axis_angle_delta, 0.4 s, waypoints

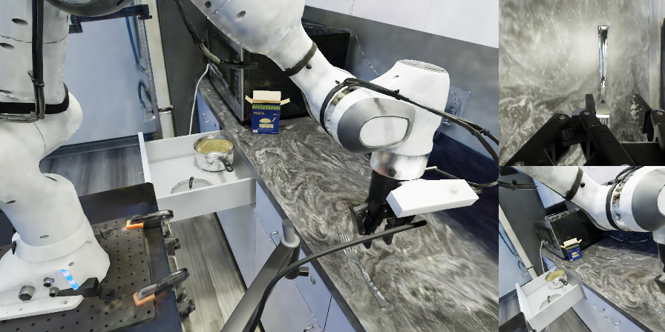R 589 -232 111, 0 -4 -100, -98 18 0, 43. Camera 180 -556 582, 32 78 -54, 93 -38 0

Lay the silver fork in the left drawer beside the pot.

position: -0.1 0.5 -2.2; rotation: 0.99 -0.08 0.13 2.5; gripper: 4.2
